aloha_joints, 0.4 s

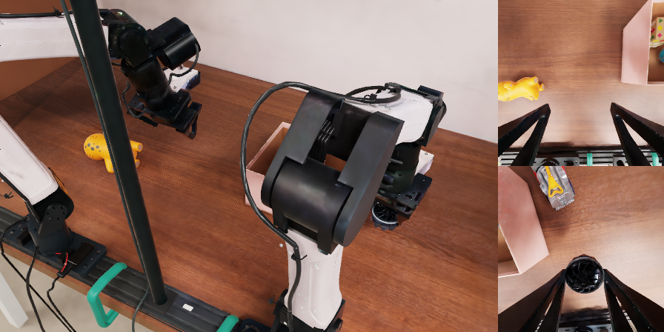R joints -9 83 60 -57 0 1, 277 -293 130, 19 -3 -98, -17 -99 0, 50. L joints -29 75 63 -59 -10 -27, 260 140 173, 35 0 -94, 0 -100 0, 85. Camera -318 -332 717, 66 35 -66, 46 -89 0
[-0.500, 1.313, 1.092, -1.031, -0.177, -0.463, 0.85, -0.161, 1.446, 1.053, -0.999, 0.006, 0.011, 0.50]

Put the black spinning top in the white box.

[-0.500, 1.313, 1.092, -1.031, -0.177, -0.463, 0.85, 0.048, 1.476, 1.196, -1.068, 0.051, 0.201, 0.09]
